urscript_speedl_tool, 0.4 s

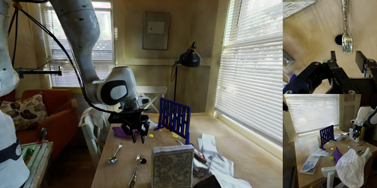R -6 356 579, 22 97 6, -93 19 33, 40. Camera 484, 0 22 97, 100 -1 0

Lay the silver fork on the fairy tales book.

speedl(in_tool([0.054, 0.022, 0.048, 0.06, 0.15, -0.29]), a=5)
rq_move(140)
